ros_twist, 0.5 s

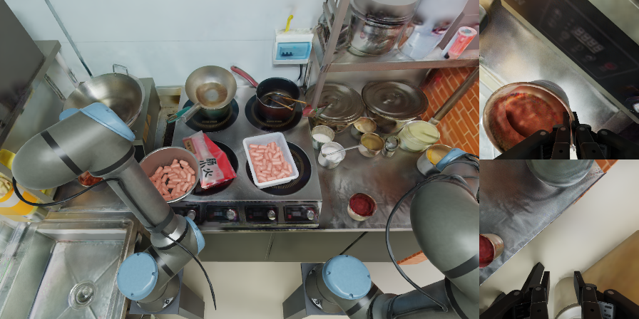R 188 -740 286, -1 0 -100, -64 -76 0, 35. L 482 613 163, -6 5 -100, 70 -71 -7, 5. Camera -148 -10 1183, 55 2 -84, 1 -100 -2

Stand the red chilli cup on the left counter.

right_twist: {linear: {x: 0.000, y: 0.000, z: 0.000}, angular: {x: 0.00, y: 0.00, z: 0.00}}
right_gripper: {position: 0.035}
left_twist: {linear: {x: -0.001, y: 0.074, z: -0.186}, angular: {x: 0.00, y: 0.00, z: 0.00}}
left_gripper: {position: 0.000}
